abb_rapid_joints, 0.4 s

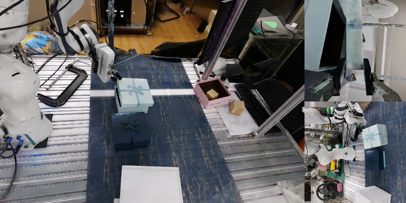R joints 51 26 8 -134 -65 87 114, 367 183 128, 55 -82 -17, 15 -10 98, 28. Camera 317 -508 773, 22 63 -74, 97 -17 15
MoveAbsJ [51.1,26.4,8.5,-133.7,-64.8,87.0,114.2], vmax, fine, tool0;
g_MoveTo 28.0;

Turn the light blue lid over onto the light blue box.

MoveAbsJ [50.7,28.8,8.4,-131.7,-64.7,87.6,115.1], vmax, fine, tool0;
g_MoveTo 17.3;
